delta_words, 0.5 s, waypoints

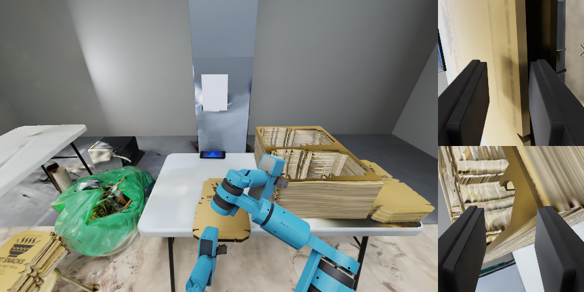R 216 448 544, 59 51 63, -35 86 -37, 25. L -23 661 448, 15 50 85, -8 86 -50, 20. Base. Camera 695, 0 50 87, 100 1 0

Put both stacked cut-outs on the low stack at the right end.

R left 6 up 14 near 6 tipaway 0 open 9 L left 3 up 5 near 15 tipaway 0 open 1 B500500500
